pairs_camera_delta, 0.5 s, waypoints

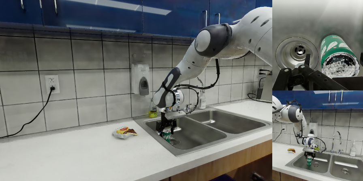R 204 302 912, 4 99 10, -91 8 -41, 88. Camera 373, -3 -99 -13

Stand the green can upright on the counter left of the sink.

position x=-5 y=+4 z=+3 rotation rx=+0.6 ry=+0.2 rz=+1.9 grip=-4
